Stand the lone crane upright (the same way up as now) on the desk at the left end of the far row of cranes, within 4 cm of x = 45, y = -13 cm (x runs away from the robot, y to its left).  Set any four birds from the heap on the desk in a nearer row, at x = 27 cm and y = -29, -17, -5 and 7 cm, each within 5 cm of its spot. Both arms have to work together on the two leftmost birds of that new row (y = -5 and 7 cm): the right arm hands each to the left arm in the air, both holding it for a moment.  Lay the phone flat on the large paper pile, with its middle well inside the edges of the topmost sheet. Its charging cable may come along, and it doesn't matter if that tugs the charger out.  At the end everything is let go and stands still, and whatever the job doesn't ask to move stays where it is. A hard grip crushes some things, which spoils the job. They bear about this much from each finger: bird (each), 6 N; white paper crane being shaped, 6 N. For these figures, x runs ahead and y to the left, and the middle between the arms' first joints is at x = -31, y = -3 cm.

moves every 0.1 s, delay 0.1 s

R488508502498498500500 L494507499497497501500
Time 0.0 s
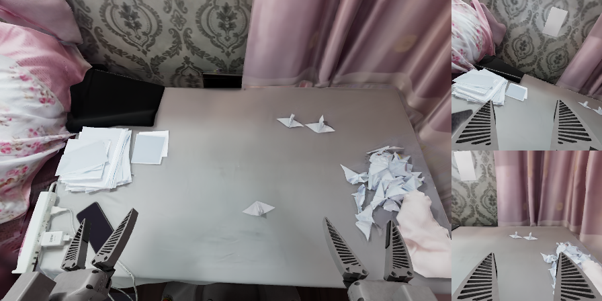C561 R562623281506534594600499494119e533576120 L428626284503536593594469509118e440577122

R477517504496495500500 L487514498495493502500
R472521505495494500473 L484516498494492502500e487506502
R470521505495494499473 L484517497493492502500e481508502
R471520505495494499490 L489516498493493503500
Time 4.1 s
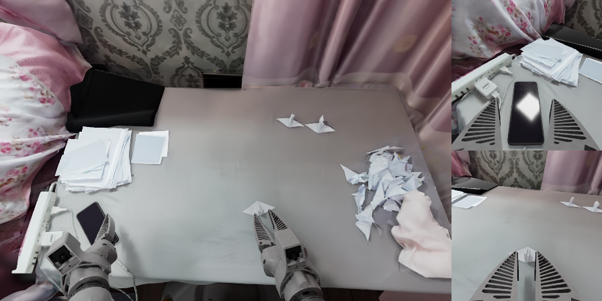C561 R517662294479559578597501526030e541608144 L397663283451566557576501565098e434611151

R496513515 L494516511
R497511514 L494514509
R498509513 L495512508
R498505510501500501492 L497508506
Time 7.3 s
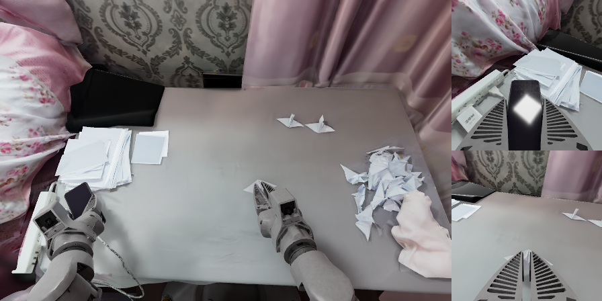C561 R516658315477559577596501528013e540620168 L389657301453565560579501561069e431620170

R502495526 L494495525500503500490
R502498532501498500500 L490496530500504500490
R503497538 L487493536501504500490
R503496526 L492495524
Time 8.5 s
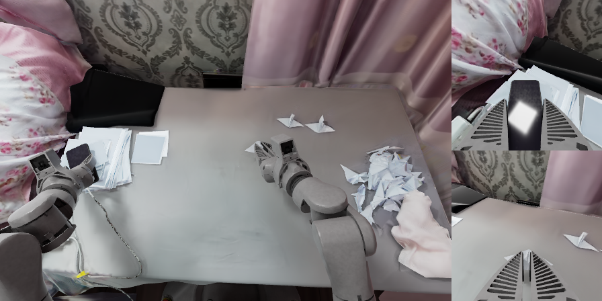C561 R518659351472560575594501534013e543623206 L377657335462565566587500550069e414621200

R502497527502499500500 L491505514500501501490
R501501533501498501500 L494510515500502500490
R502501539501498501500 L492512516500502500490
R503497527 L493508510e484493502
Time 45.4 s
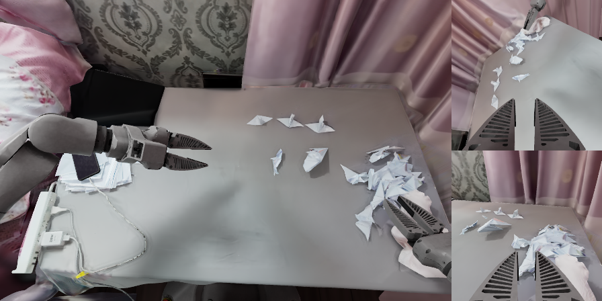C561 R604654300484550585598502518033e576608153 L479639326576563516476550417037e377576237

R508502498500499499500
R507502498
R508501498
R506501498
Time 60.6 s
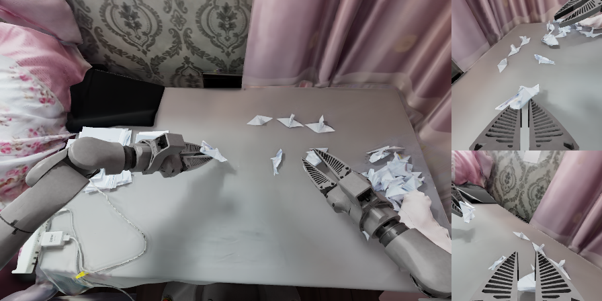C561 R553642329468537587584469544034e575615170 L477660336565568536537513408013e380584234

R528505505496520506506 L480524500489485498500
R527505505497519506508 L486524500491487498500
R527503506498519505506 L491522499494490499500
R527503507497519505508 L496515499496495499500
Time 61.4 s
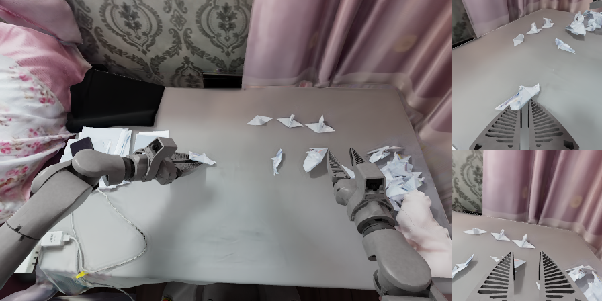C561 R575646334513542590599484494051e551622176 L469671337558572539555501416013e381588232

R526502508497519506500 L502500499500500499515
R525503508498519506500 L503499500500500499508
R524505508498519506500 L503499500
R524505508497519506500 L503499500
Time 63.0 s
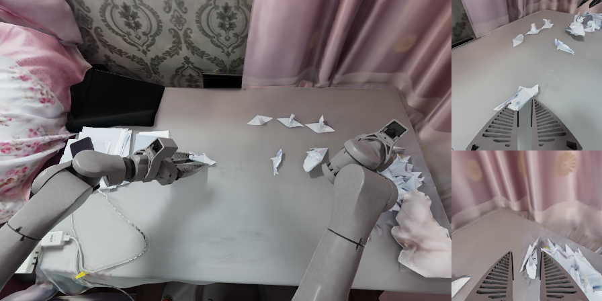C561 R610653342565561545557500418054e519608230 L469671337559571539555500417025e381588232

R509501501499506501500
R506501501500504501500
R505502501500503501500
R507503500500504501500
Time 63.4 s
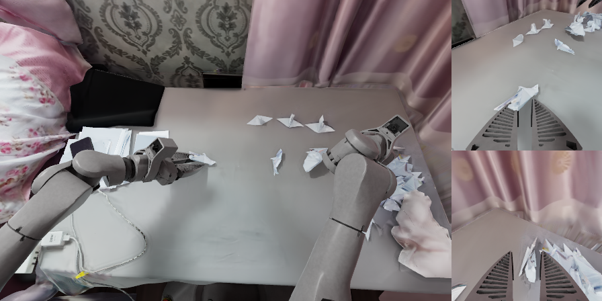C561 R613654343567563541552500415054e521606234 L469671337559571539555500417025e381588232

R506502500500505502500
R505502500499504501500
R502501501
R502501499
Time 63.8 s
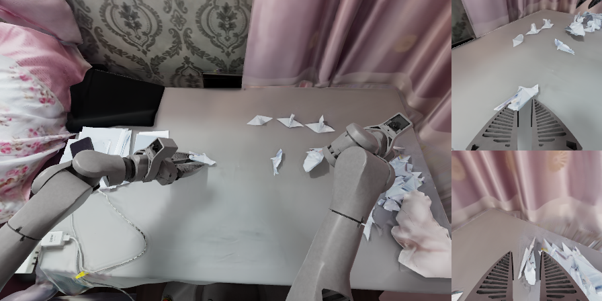C561 R614655344567564538548500412054e521604237 L469671337559571539555500417025e381588232

R503500497
R503501497
R502500498
hold
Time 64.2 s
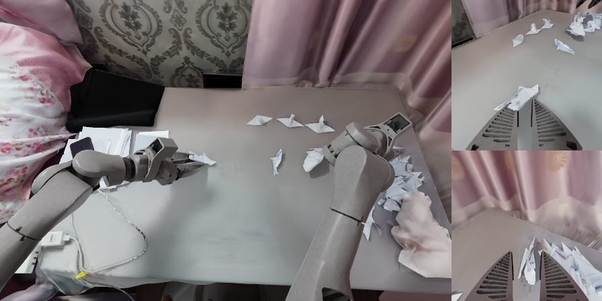C561 R614655343568564537548500412054e521604237 L469671337559571539555500417025e381588232

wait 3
R502506501 L498493498
R503512502 L495486496
R503517503501499500492 L492482493501502501500
R504520503501499500492 L491481491502504502500
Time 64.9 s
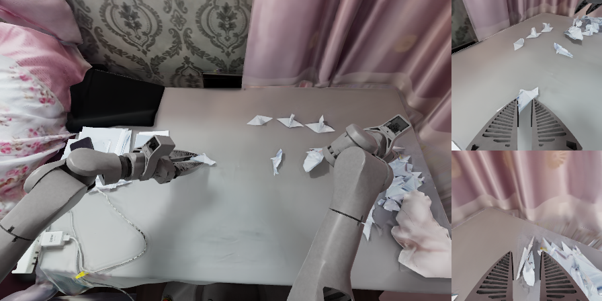C561 R616658344568563537548501412051e522605237 L468666336559570539554501416025e379585231

R505523501500499501495 L493481492505508502500
R505523502 L497481492507512502500
R504520503 L498482494509514503500
R503518503 L500482495510515503500
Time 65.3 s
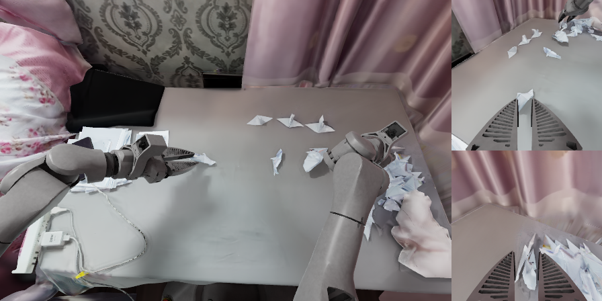C561 R618665344567564538548501412046e524606237 L467658333563569536543508410025e375581229

R502512503500500500483 L501482496511515503508
R501507502500500500483 L501482497510515503508
R500503502500499500494 L503483496510515503507
R500501502 L504482498511515503500
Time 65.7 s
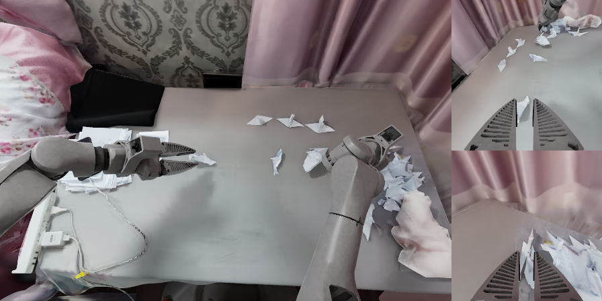C561 R619669345568564537548500412027e526606237 L468651331569565531522522405032e373576229

R499501501500500500494 L506484496510515503500
R498502501500500501494 L508484496510515503500
Re505504498 L509486496510515503500
Re505504497 L510489496509513502500
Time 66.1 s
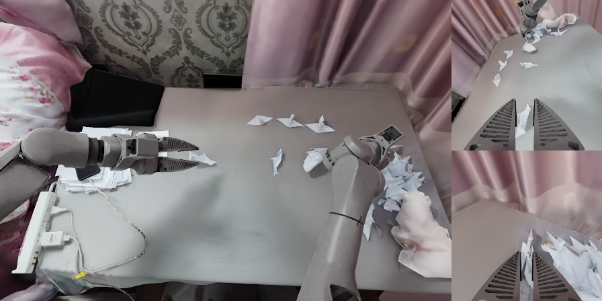C561 R619669346567564537548501412022e526606237 L472643329573564524498538407034e373574231

L508491498507509501500
R499502499 L506494497505508501500
L506496497504507502500
L505496499504506501500
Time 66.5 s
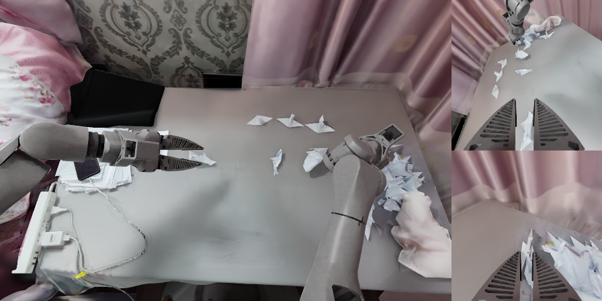C561 R619669345567564537548501412022e527607237 L474641327575563521487544411034e374574233

L504497498504505501500
L504498498503504501500
L504498497503504501500
L504497498503505501500
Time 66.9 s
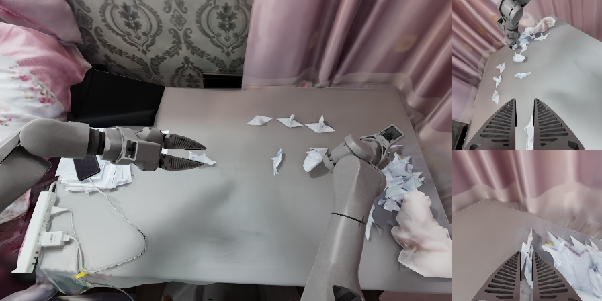C561 R619669345567564537548501412022e527607237 L476639326576562519482549415034e375574235

L502499499502504501500e500493506
Le499493504
L498497503
L499499502
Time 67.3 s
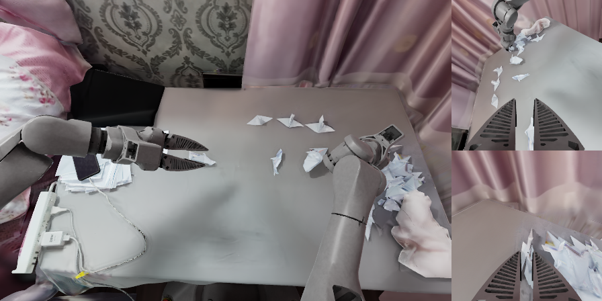C561 R619669345567564537548501412022e527607237 L477639326576562516477550416034e375573236

hold
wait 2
R500496500
R500493500
R500483501
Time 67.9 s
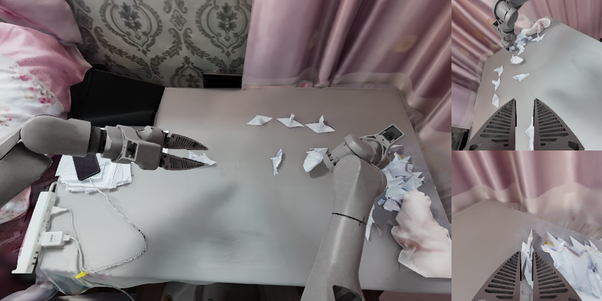C561 R619668345567564537548501412022e527607237 L477638326576562517477550417034e375573236

R499475501
R499475503
R498479503
R498488503
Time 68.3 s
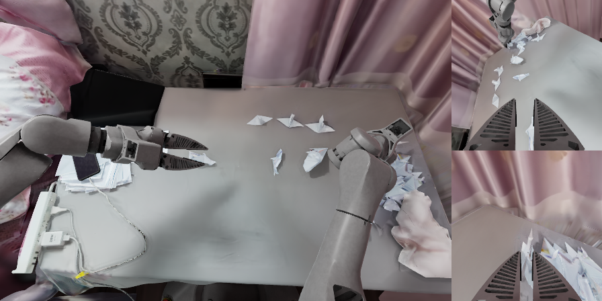C561 R619660344567564537548500412022e527606238 L477638326576562517477550417034e375573237

R499494503
R499497502
R499497502
R499497502
R499497502
R500498502
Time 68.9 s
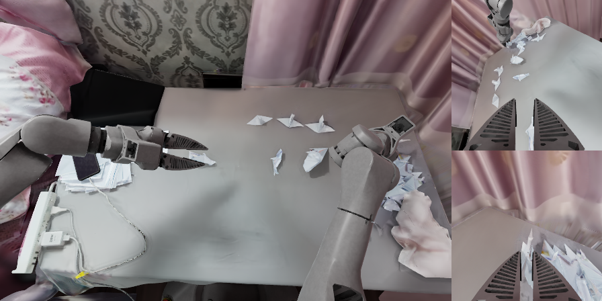C561 R619659345567564537548501412022e526606238 L477638326576562517477550417034e375573237

hold
hold
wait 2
R494496499500495498500
R487492498501490497500
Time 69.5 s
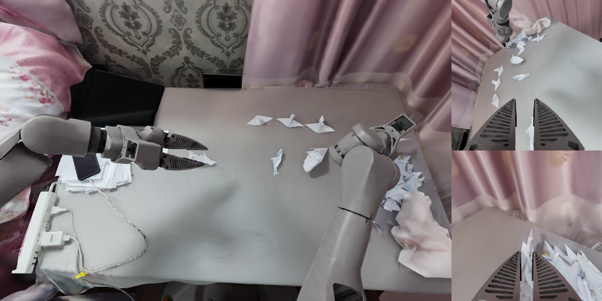C561 R618658346567564538549501413022e526607237 L477638326576562517477550417034e375573237

R483492493500486496500
R480491491500483495500
R478491490500482494500
R478493489499482494500 Le498493501
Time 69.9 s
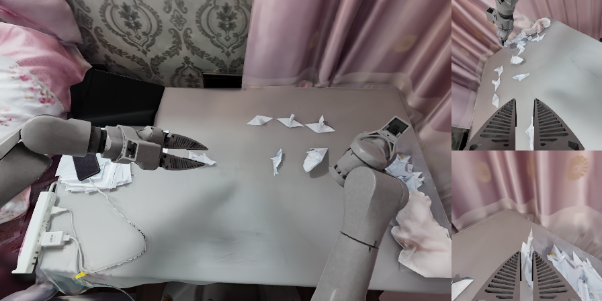C561 R610652346561559553567499425022e528613226 L477638326576562517477550417034e375572237

R477494489499482494500 Le498493501
R477494490500482494500 L499496502
R476495490500482494500 L501498500
R476496490500482494500 L501501498
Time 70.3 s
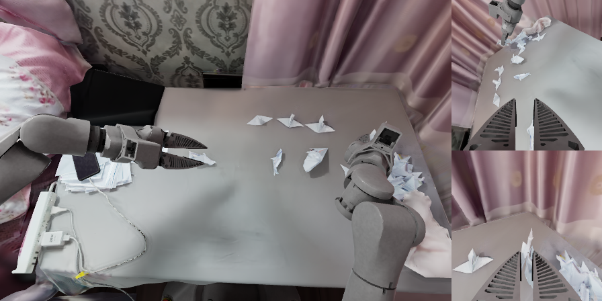C561 R599647344549554568584494445022e535621211 L476638327576562517477551417034e375571237

R475496490500482494500 L501501498
R474497490499482494500
R473498491499482494500
R473498491500482493500e544500471
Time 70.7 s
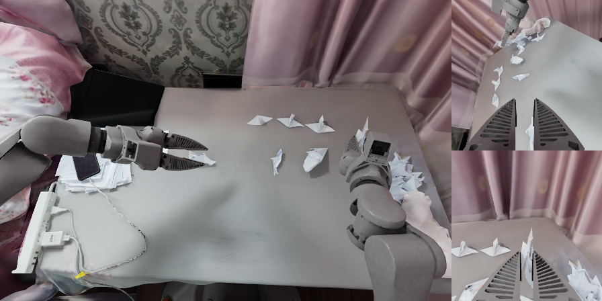C561 R587645342533551579594487469022e548624199 L477638326576562517477550417034e375571237

R473499492501481493500e546496471
R473498493501481494500 Le498494501
R472499492500482494500 Le498494501
R471499492501482494500 L498497502
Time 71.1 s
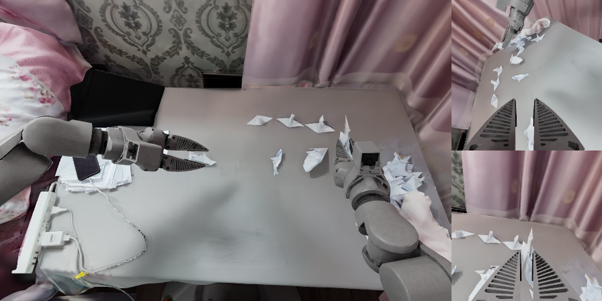C561 R574643340513548587598478497022e566622188 L477639326576562517477550416034e375570237

R470500493501481494500
R470502492500481494500
R470502492501481494500
R470502493501481494500
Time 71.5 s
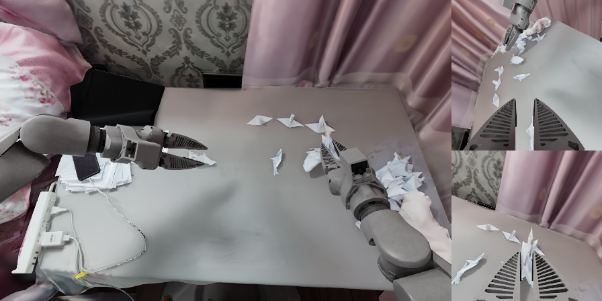C561 R563643338496547588594472519022e578617183 L477638326576562517477550417034e374570237

R472504492501481494500
R472504493501481494500
R472506492500481494500
R471505492501481494500
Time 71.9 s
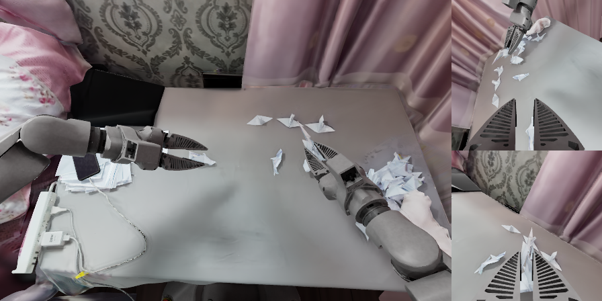C561 R550644335476547585583465543022e589610182 L477638326576562517477550417034e374569237

R471504494501481494500
R471504495501481494500
R473501496502482494500
R473501496502482494500
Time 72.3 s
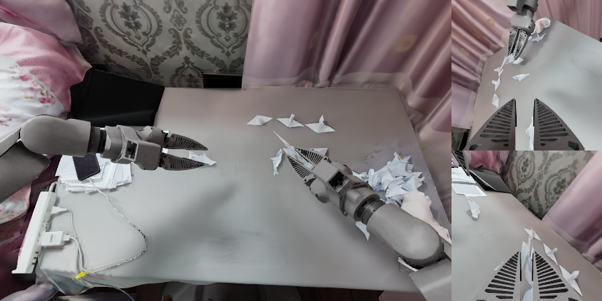C561 R538647332458550576566459563022e597605186 L477638326576562517477550417034e374569237

R472501496502481494500
R473500497503481494500
R473498498503481495500 L514503501
R473498498502482495500 L527505502e507505510
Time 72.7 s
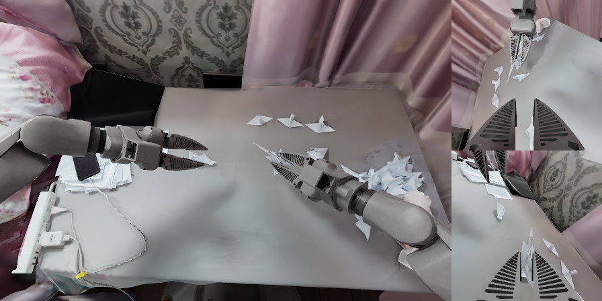C561 R526650329443553563543455578022e600602194 L477638326577562517477550417034e375570238

R485495502502489496500 L520504502
R490493503502493498500 L516501504
R489498499502492498500 L518504504
R489498499502492498500 L520505502
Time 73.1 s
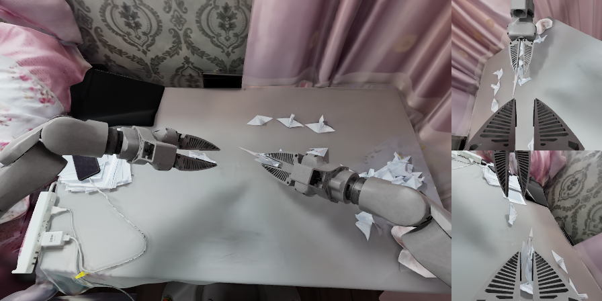C561 R519650329437556554528452583022e601601201 L486640326577562517477550417034e377571241

R490498499501494498500 L516504502
R491498499501495499500 L513503502
R494498499501496499500 L509503502
R495499499501497499500 L507502502
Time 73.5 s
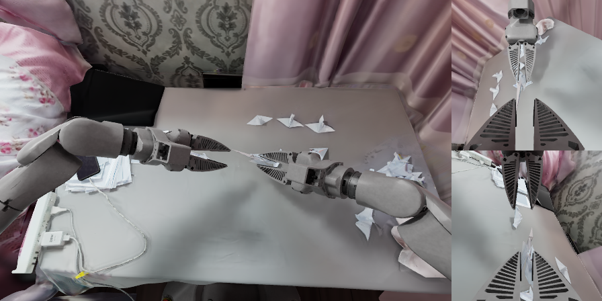C561 R516650328434556549521451585022e600601204 L492641326577562517477550417034e379573243

R495500498500497499500 L506503502
R495500498500497499500 L505503502
R496499499501497499500 L505503502
R495500498501497499500 L505502502
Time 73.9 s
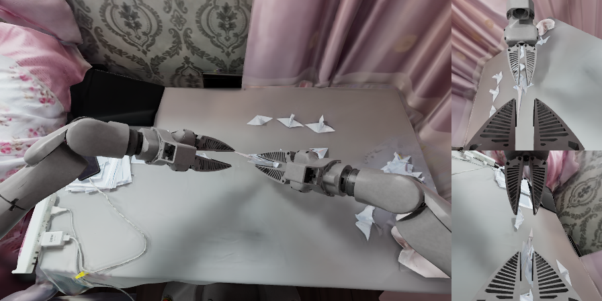C561 R515650328433557547518451585022e599601206 L495641326577562516477550417034e381574244

R495500498500497499500 L505502502
R496500498 L503502502
R498499500 L501502502
R499500499 L499502502
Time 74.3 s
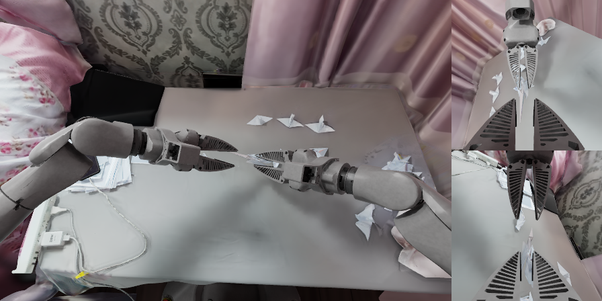C561 R513650328432558546516451586022e599601207 L497641326577562516477550417034e381575244

R499500498 L499502502
R498500498 L499502501
R499501498
hold
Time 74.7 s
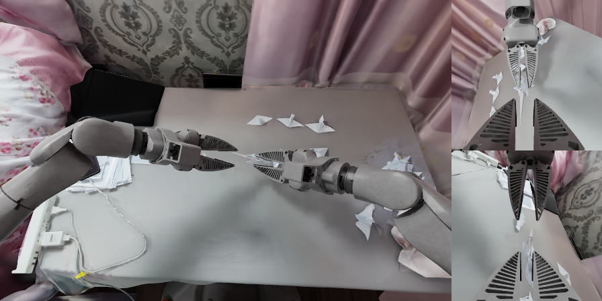C561 R513650328432558546516451586022e599601208 L497642327577562517477550417034e382575245

hold
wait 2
L504504502
L508508503
L513510504499501500495
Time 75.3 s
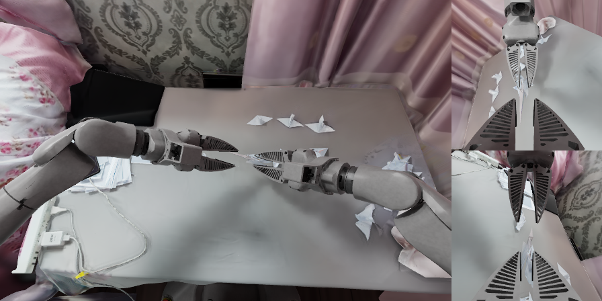C561 R513649328432558546515450585022e599602208 L498643327576562517477550417034e382576245

L515510505498501500495
L511504503
L509504502
L509507502
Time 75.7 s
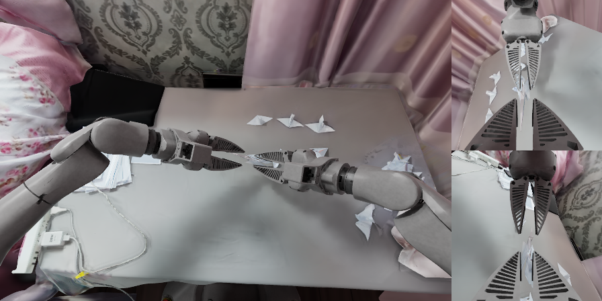C561 R513650328432558546515450586022e599602207 L502647328576563515477549416030e386578248

L510506502
L507502502
L506501501
L506501501
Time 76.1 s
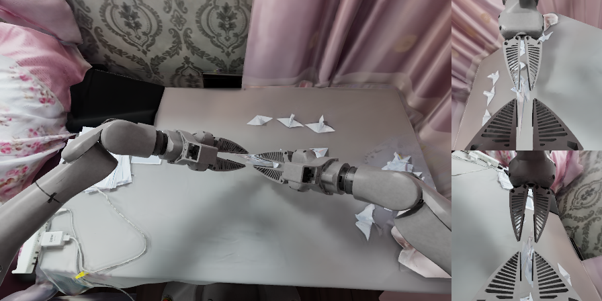C561 R513650328432558546515450586022e599602207 L505650329576563515477548416030e389579250

L506502501
L505502501
L505501500
L504501500501501500491
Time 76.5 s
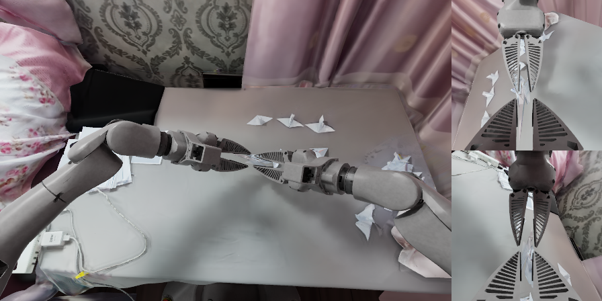C561 R513650328432558546515450586022e599602207 L507651329576563515477548416030e390580251

L504501501501501500491
L503500501
L502498500
L501498500500500499493
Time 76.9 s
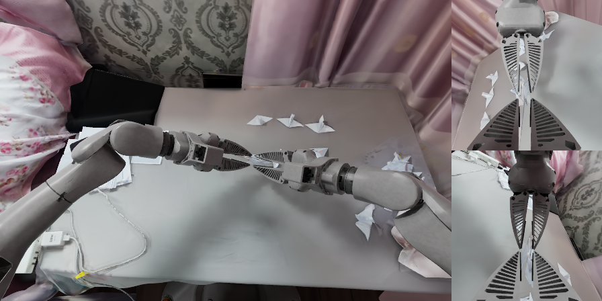C561 R513650328432558546515450586022e599602207 L508652330576563515476549416020e391581251

L501498500500500499493
L501498499
L501498499
L501498499
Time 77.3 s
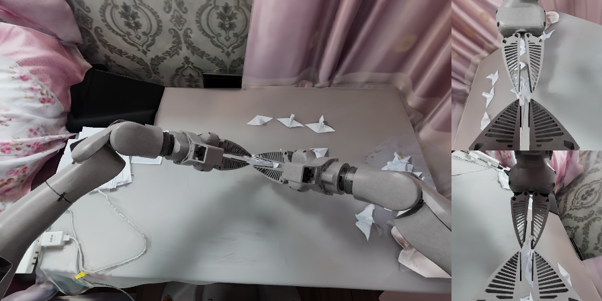C561 R513650328432558545515450586022e599602207 L508652330576563515477549416014e391581251

L501498499
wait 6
R500500501500500500525
R500500501500500500525
R500499500501500500513
